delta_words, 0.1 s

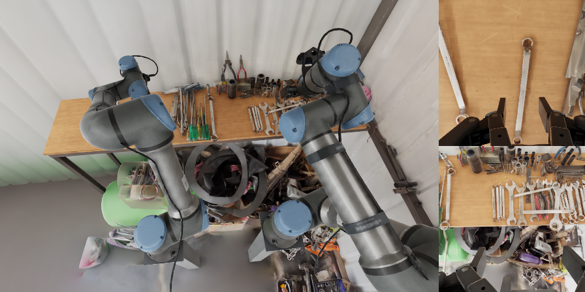R 267 631 582, -2 89 46, 100 -2 8, 88. L -397 951 803, 2 100 1, 99 -2 14, 41. Camera 1050, -2 86 51, 100 2 0

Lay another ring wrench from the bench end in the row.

L left 82 near 4 ccw 1 open 1
